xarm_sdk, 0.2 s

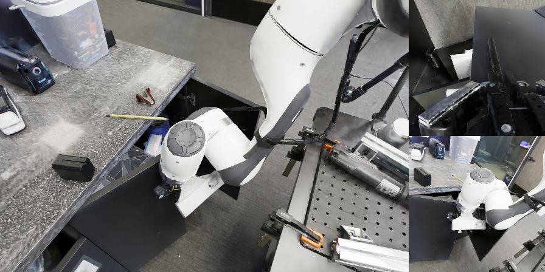R 650 130 -146, 25 -8 -96, 30 95 0, 12. Camera 400 382 535, 30 -54 -79, -87 -49 0
arm.set_servo_cartesian([650.4, 130.5, -146.4, -179.8, 15.5, 162.5])
arm.set_gripper_position(123)

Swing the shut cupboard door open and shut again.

arm.set_servo_cartesian([709.7, 104.0, -146.5, -180.1, 20.5, 172.9])
arm.set_gripper_position(0)
